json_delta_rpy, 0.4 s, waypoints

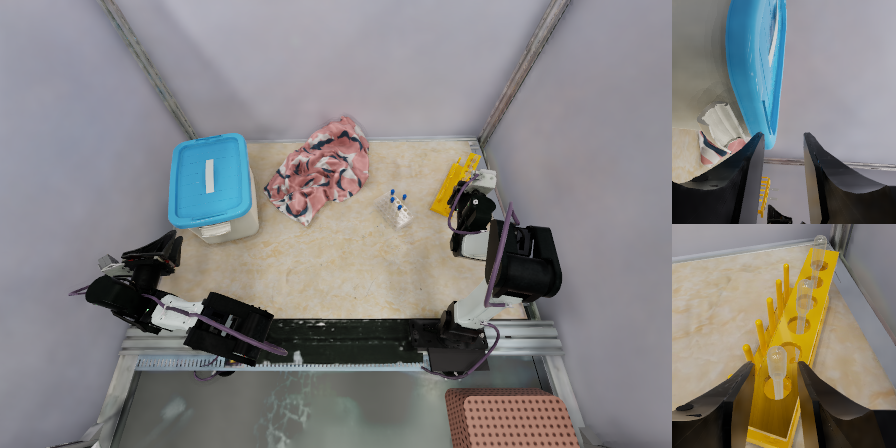R 419 -396 124, 97 -22 -11, -23 -97 -2, 30. L 216 423 215, 100 5 -7, 7 -1 100, 28. Camera -108 -23 859, 48 3 -87, 0 -100 -3

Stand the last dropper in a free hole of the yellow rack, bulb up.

{"right": {"position": {"x": -53.7, "y": 12.6, "z": 7.8}, "rotation": {"roll": 0.7, "pitch": 3.4, "yaw": 0.1}}, "left": {"position": {"x": 0.0, "y": -0.2, "z": 0.1}, "rotation": {"roll": 0.0, "pitch": 0.0, "yaw": -0.1}, "grip": 0.32}}
